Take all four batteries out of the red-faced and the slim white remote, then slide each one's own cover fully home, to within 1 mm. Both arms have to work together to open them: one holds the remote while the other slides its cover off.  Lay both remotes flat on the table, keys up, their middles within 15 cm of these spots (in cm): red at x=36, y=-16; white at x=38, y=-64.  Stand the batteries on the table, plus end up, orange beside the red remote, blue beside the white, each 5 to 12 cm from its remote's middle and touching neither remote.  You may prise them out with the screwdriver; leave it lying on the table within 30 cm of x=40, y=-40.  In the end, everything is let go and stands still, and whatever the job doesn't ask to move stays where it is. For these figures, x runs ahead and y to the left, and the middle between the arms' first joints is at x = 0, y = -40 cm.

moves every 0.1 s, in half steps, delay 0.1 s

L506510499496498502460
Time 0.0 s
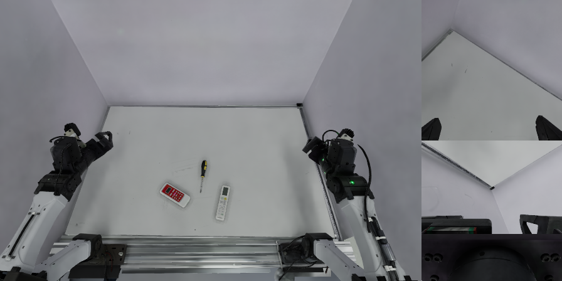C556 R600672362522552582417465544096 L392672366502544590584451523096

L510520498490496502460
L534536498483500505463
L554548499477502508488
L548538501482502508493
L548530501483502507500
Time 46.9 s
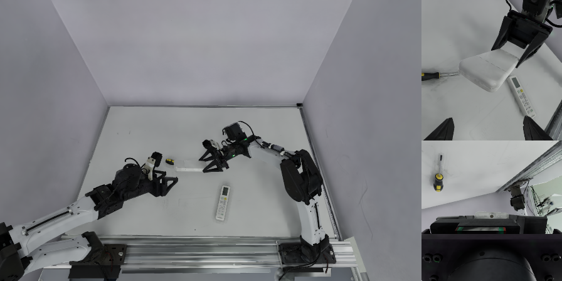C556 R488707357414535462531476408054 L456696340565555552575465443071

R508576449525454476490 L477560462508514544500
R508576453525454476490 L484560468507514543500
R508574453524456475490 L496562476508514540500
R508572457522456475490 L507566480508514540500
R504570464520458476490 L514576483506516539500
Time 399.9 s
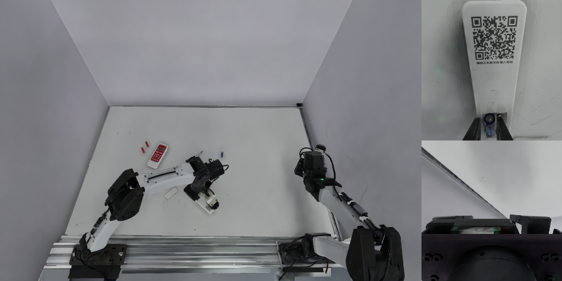C556 R604712363536567565412502547061 L484732340492600505432498427017

hold
hold
L497502499500500500489
L497502499501500502489
L497500499501500502494
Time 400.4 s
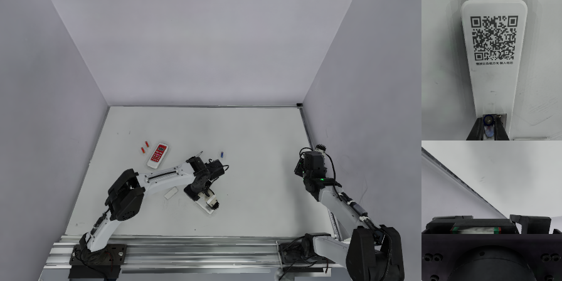C556 R604712363536567565412502547061 L484733340492600505432498427009

L498500501
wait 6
L494494496499500503500
L489488494497500503500
L488474492495500504500
L490460491495500504500
L508444503499496494500
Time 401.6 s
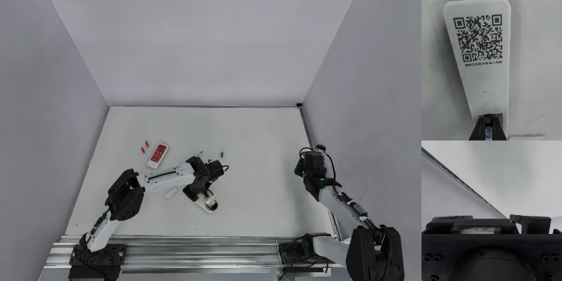C556 R604712363536567565412502547061 L481732338487599502432493427009

L525432518503494481500
L538432534508486468500
L546434546510482457500
L550432557512476447500
L556426565515472437500
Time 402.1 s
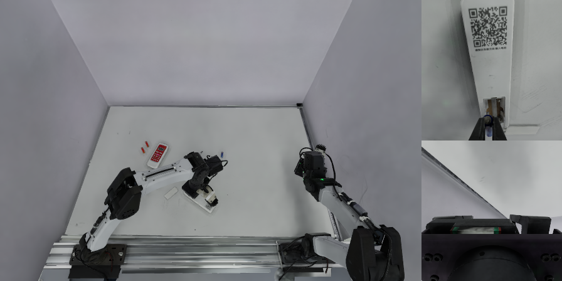C556 R604712363536567565412502547061 L483728343494600503438498422009

L552428565514468435500
L550434566514468435500
L550440566512466436500
L552440567512466436500
L557438567511466434500
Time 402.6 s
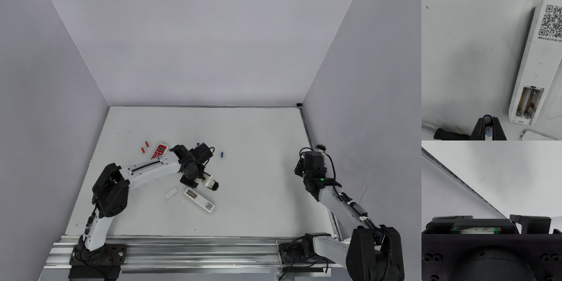C556 R604712363536567565412502547061 L483724353517598508458515411009

L560434568513464434500
R496500502 L561430565513464434500
R493500505502498499500 L562428565515464433500
R474502511502492499508 L565424566515464433500
R457502516502486499508 L563422567515464433500
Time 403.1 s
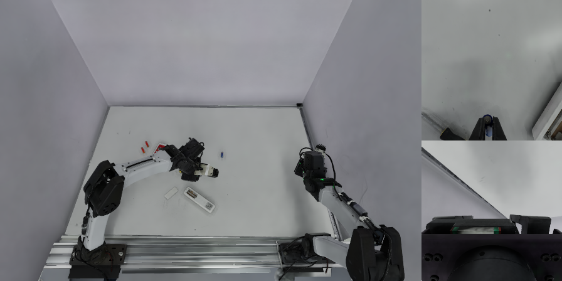C556 R604712363536567566412502547063 L486725361537592516485523404009

R430506519502478499506 L562418565515466433500
R417508520502476499500 L558414560516468435500
R427504518502478499500 L555410553516474441500
R425504512502480499500 L553406549518476445500
R425502508504480498500 L551404548518478445500
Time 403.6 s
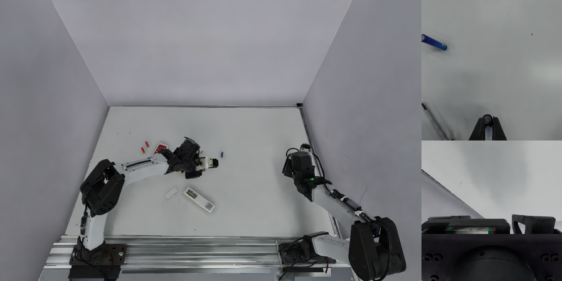C556 R590715365525568569405503531069 L489726368550582526510524404009

R415500506504478498500 L546408546518478446500
R412502498504476500500 L544408547518478446500
R415502490504478500500 L542406547518478446500
R417500488504478500500 L543404549520478446500
R416504477504478500500 L540406548520476446500
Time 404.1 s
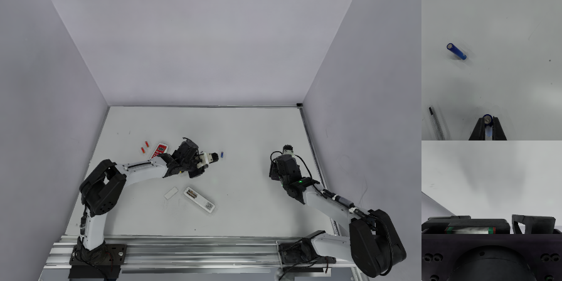C556 R572716364511568573401503512069 L492725371559573534528522406009

R419510469504478498500 L538408549518476446500
R422510464504476500500 L536410550519474448500
R425514458503476501500 L534416549520474450500
R427514457503476501500 L531424548519474453500
R427510455504476500500 L527436543517476454500
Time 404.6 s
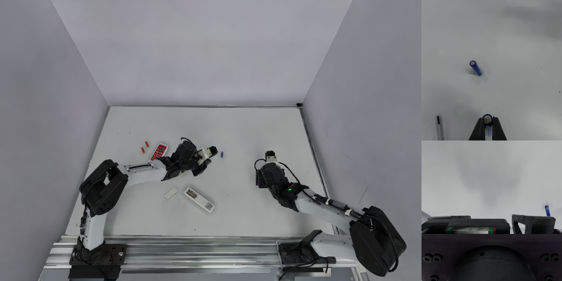C556 R555718357496567574400503492069 L494721376566561545545516412009

R450506469504484500500 L526442537517482462500
R451508467503484501500 L524454531516484465500
R449510463503482501500 L523458529514484466500
R437514453503476501500 L523462527513482464500
R449514461503480501500 L521460524513486470500
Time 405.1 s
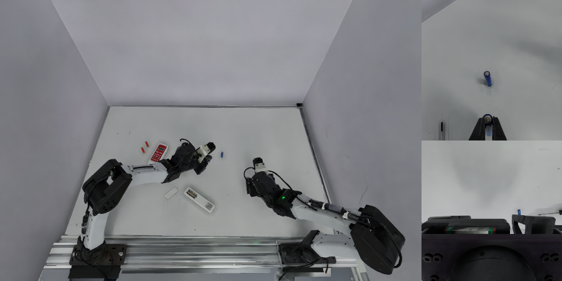C556 R542718350483566573403502476069 L495722379567553552556510418009

R451514462503480501500 L523460523515486470500
R449512461503478503500 L526456521514488468500
R435514449503472503500 L528460521516486465500
R448512459501478502500 L526460515515490470500
R448512459501476502500 L524464511516492471500
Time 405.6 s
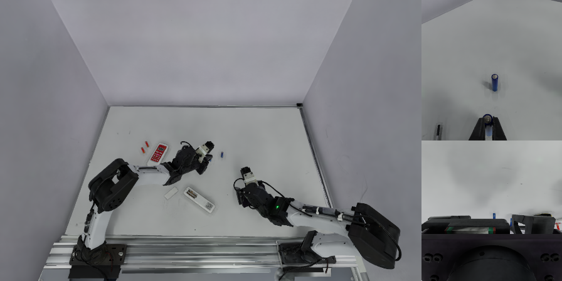C556 R530720341470565570408501460069 L495726382566548558564505423009

R444512456501474502500 L524464511516492471500
R428512444501466502500 L525466513516492471500
R421516432501462502500 L524474511515494474500
R422514433501462502500 L522476510517496478500
R426510438502464504500 L521472508517496478500
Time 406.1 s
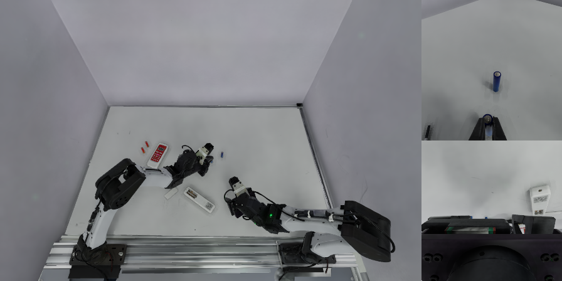C556 R519723332458565563417500445069 L497730382566544560567501426009

R423508437502462504500 L520470507517498480500
R421506438502462506500 L517474504514498483500
R433500450502470506500 L516476502513500486500
R439500463502476506500 L513474501512500488500
R443496474502480506500 L513474499511500489500
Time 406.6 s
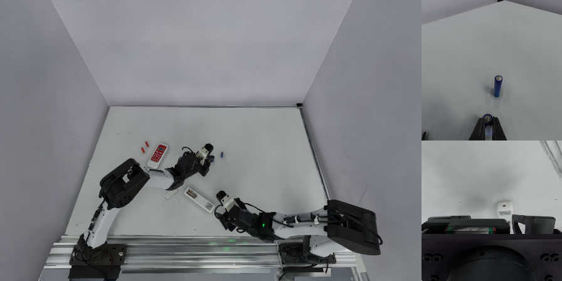C556 R509728321448566554429501430069 L498730384568539563568500426009

R449498487502486506500 L513474499511500491500
R458502494502490504500 L512476497509500492500
R462500503502492506500 L512474497509500492500
R462498508502494506500 L510476498509500492500
R460498513503494507500 L509476501509502492500
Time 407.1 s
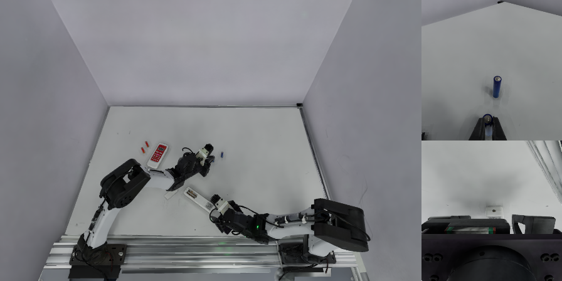C556 R505731320447567551432502427069 L498730383568538563568501427009

R459498515503494507500 L507476506508500492500
R460502519503496507500 L505476507506500493500
R462504523503498507500 L503480507505500496500
R463504526503498507500 L502486506
R465502524502498506500 L502490504
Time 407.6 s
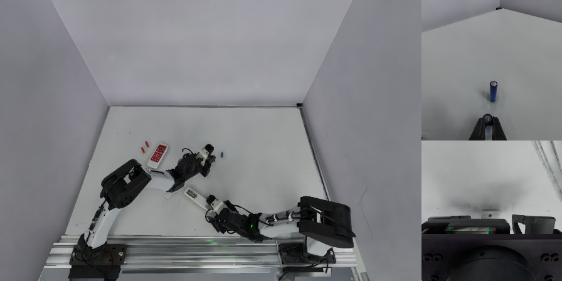C556 R501736322446567551433502426069 L499729383569534564568501426009

R468500522502498506500 L500492504
R471494519502498506500 L500492504
R475494517502498506500 L502492504
R477496517502498506500 L501492502
R475498517 L501494502
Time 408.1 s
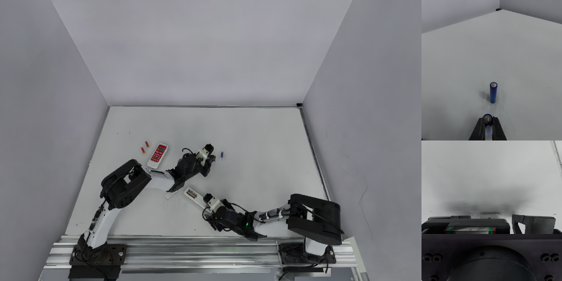C556 R498738324446567551433502426069 L499728383569534564568501426009

R478496516 L501492502
R480494515 L501492502
R484498513 L503494501
R485498511 L501494502
R487498510 L503494501
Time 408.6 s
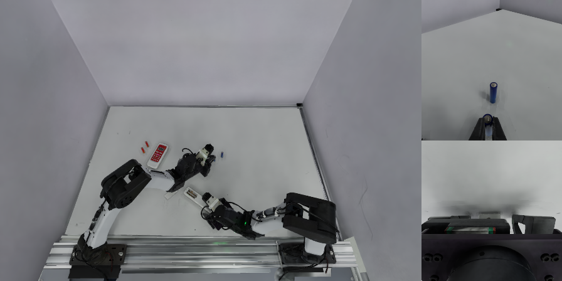C556 R496738325445566551433501426069 L499728383569534564568501426009

R490498507 L501494502
R492498508 L503494501
R492498508 L503494501
R492498508 L503494501
R495498504 L501494502
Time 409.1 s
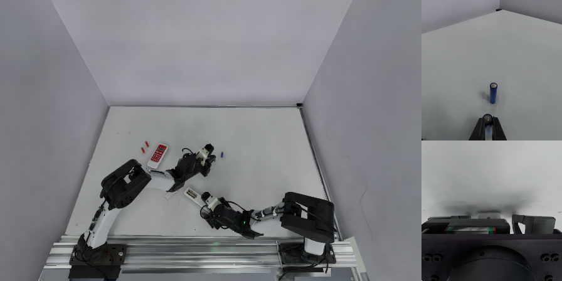C556 R496738326444566551433501426069 L499728383569534564568501426009

R496498502
hold
L501504497
L501510497
L499510498
L497514499498500501500
L497518499
L498520496497500503500
L498524496
L498528496
L497530497
L495534498495500504500
L495538498495500504500
L494540496493500505500
L496544495494500507500
L495548493494500507500
L495552493494500507500
L493554494492500508500
L493556494492500508500
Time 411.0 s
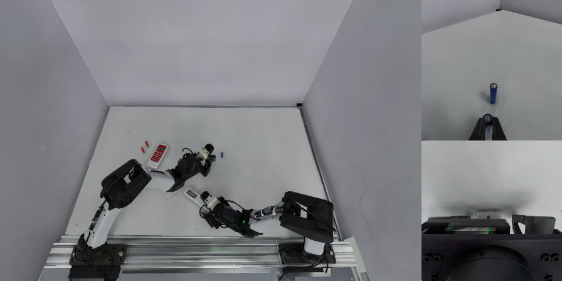C556 R495738326444565551433501425069 L499729383569534564568501426009

L493556494492500508500
L493556494492500508500
L493554494492500508500
L494548496494500507500
L494546496494500507500
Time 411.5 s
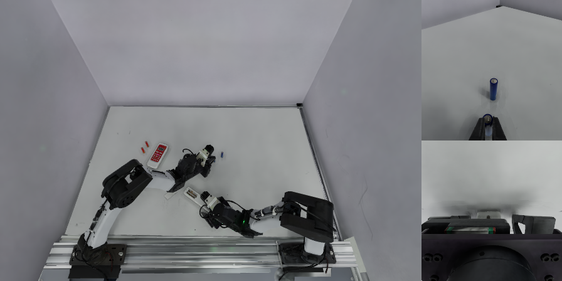C556 R495738326444565551433501425069 L499730383569535563568501426009

L494546496494500507500
L493546494494500507500
L493546494494500507500
L500500500500500500500
L500500500
L499500498
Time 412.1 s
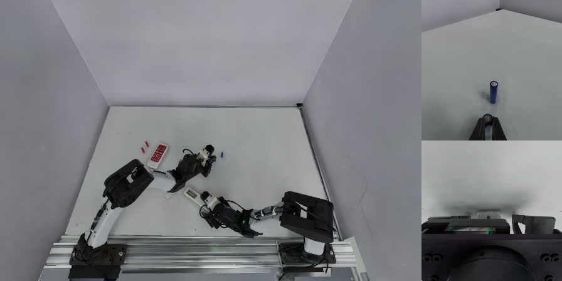C556 R495738326444565551433501425069 L500730384569533564568501426009

hold
L499500498498500501508
L497500499498500501508
L497500499498500501507
L500492500
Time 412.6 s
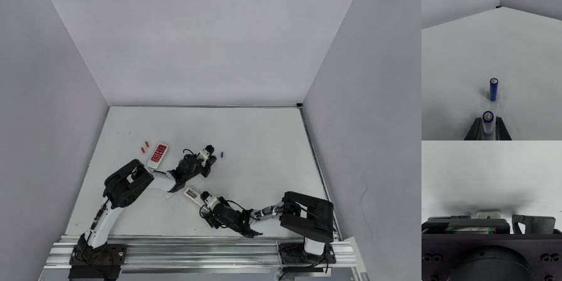C556 R495738326444565551433501425069 L499732383569535563568501426016

L503488501
L503486501
L503486501
L503486501
L503486501503500497519
L501486502503500497519
